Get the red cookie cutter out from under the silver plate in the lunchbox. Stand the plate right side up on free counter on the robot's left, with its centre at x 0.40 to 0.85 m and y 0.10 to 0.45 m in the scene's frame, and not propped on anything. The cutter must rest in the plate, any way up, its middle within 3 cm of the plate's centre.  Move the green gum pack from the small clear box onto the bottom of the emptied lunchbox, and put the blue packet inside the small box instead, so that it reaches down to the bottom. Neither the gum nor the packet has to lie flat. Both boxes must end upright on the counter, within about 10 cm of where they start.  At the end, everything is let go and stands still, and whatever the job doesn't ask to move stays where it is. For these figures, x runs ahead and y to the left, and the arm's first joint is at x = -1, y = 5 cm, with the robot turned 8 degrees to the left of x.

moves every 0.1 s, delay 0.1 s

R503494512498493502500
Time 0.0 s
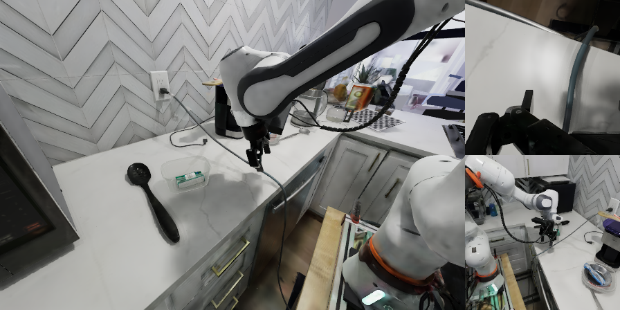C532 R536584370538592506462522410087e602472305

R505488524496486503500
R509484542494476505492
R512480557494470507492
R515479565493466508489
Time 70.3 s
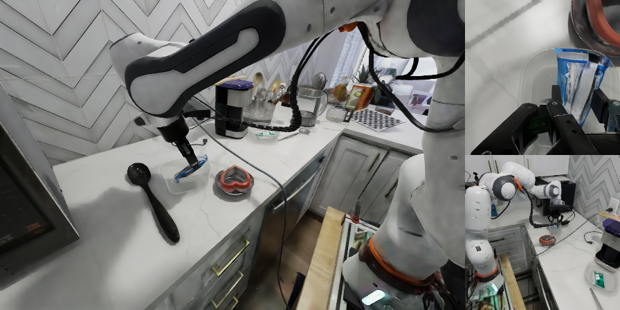C532 R477587363532593515548498412035e566486320

R496520503
R496512503
R495508503
R495506503
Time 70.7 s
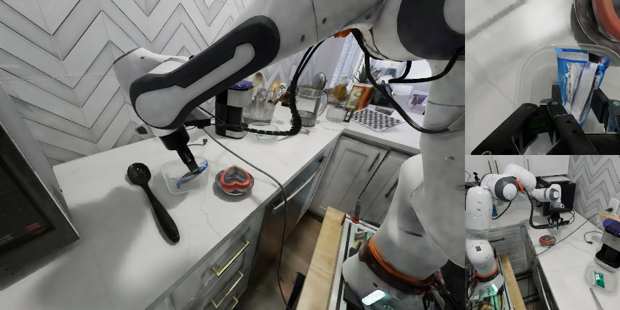C532 R477589363532594515548498412035e565487321

R497506503501501501514
R498505502500501501507
R499503502500501500507
R499502501
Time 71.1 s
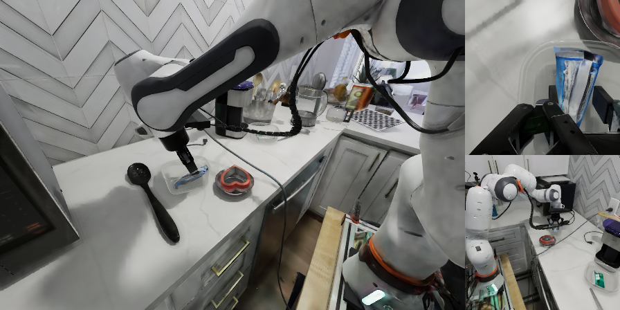C532 R476590363530594516547500412042e565487321

hold
hold
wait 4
R499499500500500500506
R499499500500500500506
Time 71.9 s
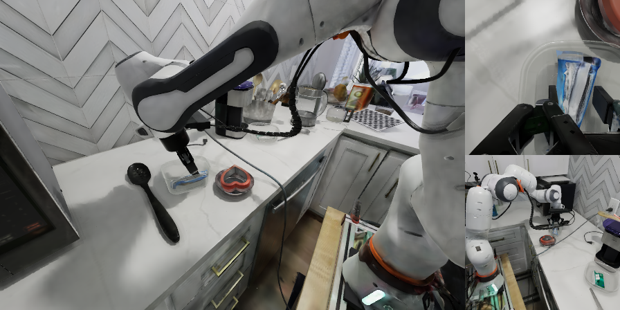C532 R476591364531594516547500412044e565487321

hold
hold
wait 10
R497488497
R493475495
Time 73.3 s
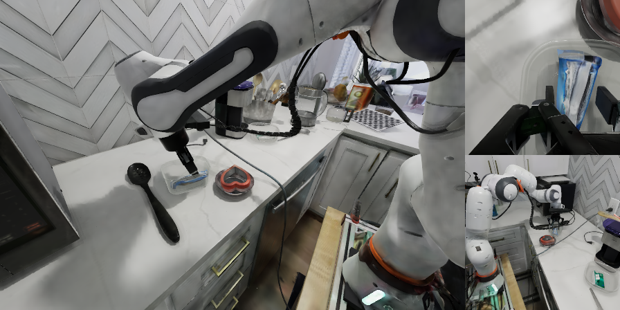C532 R475590364530594516547500412048e564487321

R492461494499500501505
R494451494498500501505
R505441498495500506526
R516434502492499510522
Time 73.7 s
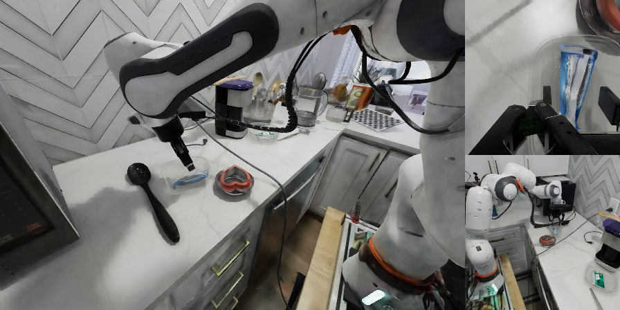C532 R471580363528595516546502411056e567485320

R523438505491499512531
R528445506492499511521
R526467502494498507511
R521486497496498503500
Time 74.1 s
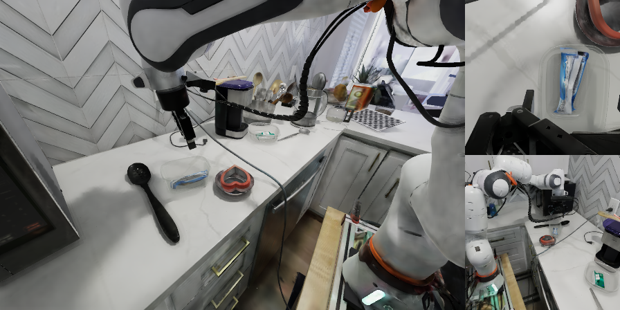C532 R475561367516598510545502411087e575481318

R515499494497498500500
R510505493498498500500
R508505495498498500500
R507503495498498500500
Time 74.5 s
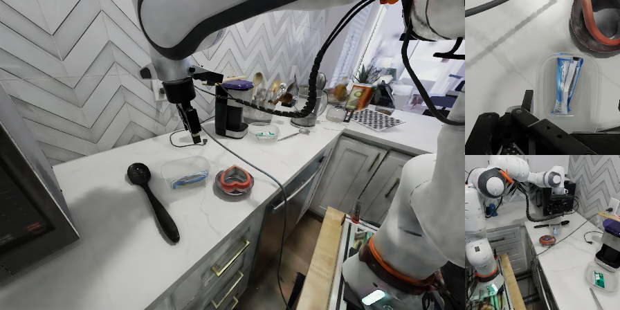C532 R477561366517598509545500411087e577479317

R505501496
R504499498
R502498499
hold
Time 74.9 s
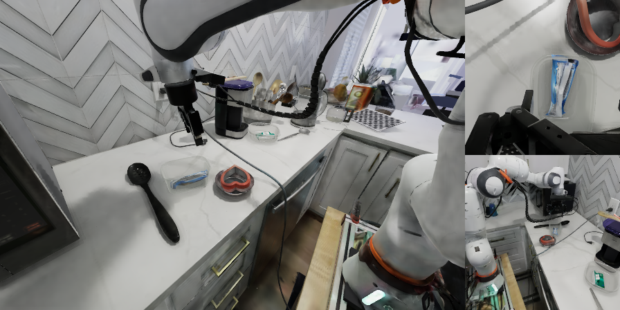C532 R478562365517598508547499412087e578479316

hold
hold
R498501501
hold
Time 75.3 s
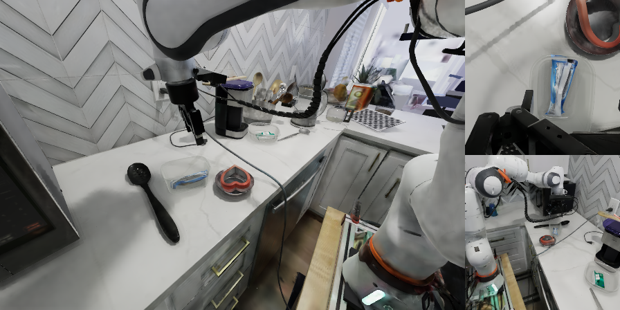C532 R478561365516598508547500412087e579478316

hold
hold
hold
hold
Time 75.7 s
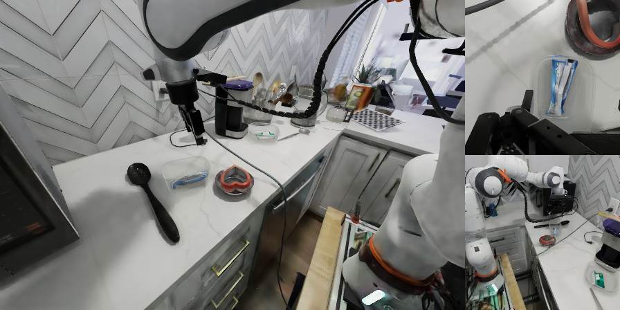C532 R478561365516598508547500412087e579478316

hold
hold
hold
hold
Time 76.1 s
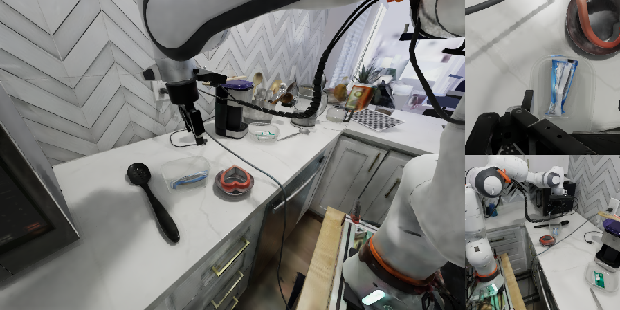C532 R478561365516598508547500412087e579478316

hold
hold
hold
hold
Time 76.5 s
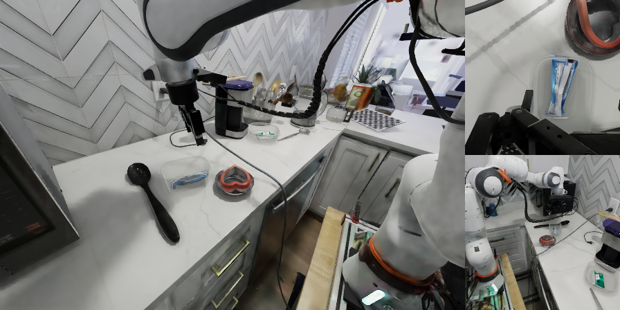C532 R478562365516598508547499412087e579478316

done
